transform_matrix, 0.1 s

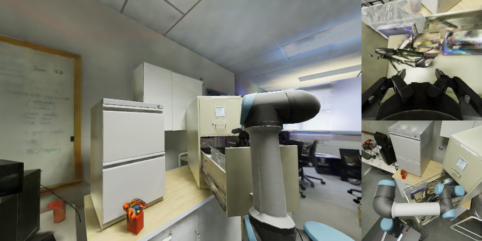R 422 -317 328, 6 43 -90, 86 -49 -17, 85. Camera -33 511 543, 81 -59 3, -59 -81 -2
matrix: 0.513 0.856 0.062 0.422 0.762 -0.488 0.425 -0.317 0.395 -0.171 -0.903 0.328; gripper: 0.085

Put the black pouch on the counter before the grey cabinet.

matrix: 0.509 0.858 0.059 0.419 0.757 -0.480 0.444 -0.313 0.410 -0.181 -0.894 0.303
